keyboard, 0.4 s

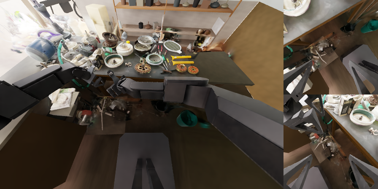R -181 444 324, -62 64 45, 59 0 81, 99. L -314 445 374, 24 91 34, 82 0 -58, 99. Base. Camera 600, 0 86 50, 100 0 0

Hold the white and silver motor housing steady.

B 20 1 0.0
